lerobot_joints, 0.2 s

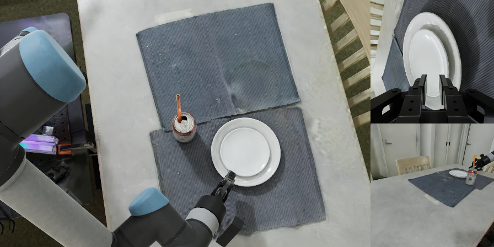R joints -238 -56 102 -120 -40 -21, 568 -304 80, 55 56 -62, -44 -43 -79, 17. Camera 439 -363 1132, 4 21 -98, 98 -18 0
{"j1.pos": -238.2, "j2.pos": -55.8, "j3.pos": 102.4, "j4.pos": -119.7, "j5.pos": -40.2, "j6.pos": -21.3, "grip.pos": 20}

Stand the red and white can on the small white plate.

{"j1.pos": -238.6, "j2.pos": -57.2, "j3.pos": 102.1, "j4.pos": -117.9, "j5.pos": -40.3, "j6.pos": -21.8, "grip.pos": 20}
